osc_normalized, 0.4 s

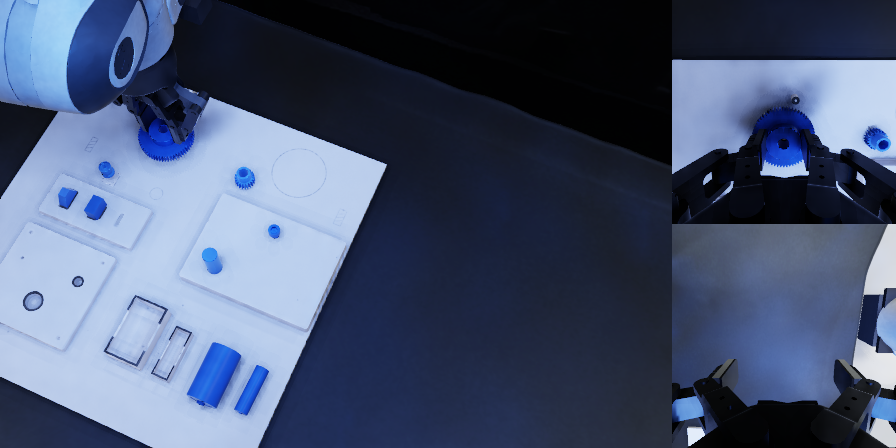R 322 -254 298, -3 0 -100, -100 0 3, 85. L 544 313 51, -1 -1 -100, -7 -100 1, 31. Camera 196 -13 787, 37 13 -92, 33 -94 0

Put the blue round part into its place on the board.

[0.000, 0.000, 0.000, 0.000, 0.000, 0.000, -1.00, -0.004, 0.002, -0.050, 0.000, 0.000, 0.000, 1.00]
